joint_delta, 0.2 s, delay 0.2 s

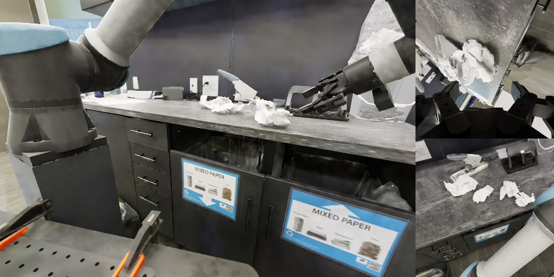R joints -252 -41 64 -61 -58 -12, 427 -473 98, 30 79 -53, -87 1 -49, 75. Camera -152 -470 150, 83 46 -32, 49 -87 2

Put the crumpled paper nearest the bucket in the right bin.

R508494535469507506500
